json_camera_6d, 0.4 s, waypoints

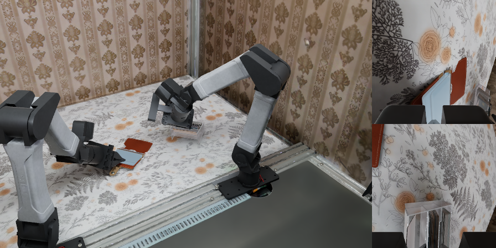R 4 0 1254, -16 26 95, 17 -94 29, 21. L -212 120 1165, 33 14 94, 26 -96 5, 0. Camera 762, 0 -84 -55
{"right": {"position": [0.004, 0.000, 1.254], "rotation": [-0.973, -0.203, -0.107, 0.166, -0.943, 0.288], "gripper": 0.021}, "left": {"position": [-0.212, 0.120, 1.165], "rotation": [-0.909, -0.225, 0.350, 0.259, -0.964, 0.053], "gripper": 0.000}}

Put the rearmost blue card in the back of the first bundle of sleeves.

{"right": {"position": [-0.001, -0.010, 1.248], "rotation": [-0.967, -0.222, -0.122, 0.181, -0.942, 0.281], "gripper": 0.021}, "left": {"position": [-0.213, 0.126, 1.165], "rotation": [-0.910, -0.223, 0.350, 0.266, -0.961, 0.079], "gripper": 0.000}}
